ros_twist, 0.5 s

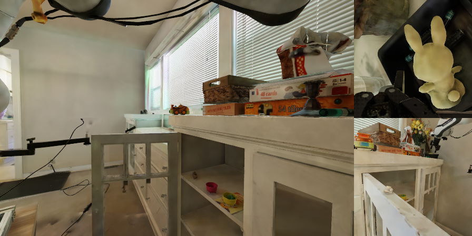R 632 -612 484, 35 -52 -78, -77 32 -56, 78. Camera 192 -462 394, 64 77 -3, 77 -64 0

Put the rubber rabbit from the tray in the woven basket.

twist: {linear: {x: 0.034, y: -0.051, z: -0.080}, angular: {x: 0.00, y: 0.00, z: 0.00}}
gripper: {position: 0.078}
